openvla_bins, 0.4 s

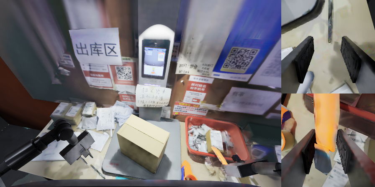R 466 396 726, -14 44 89, 98 -8 19, 26. L -320 402 819, 20 80 57, -58 56 -59, 36. Base. Camera 924, 0 -73 -68

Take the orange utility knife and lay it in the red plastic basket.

201 107 151 119 165 184 0 127 147 139 125 129 129 94 128 128 128
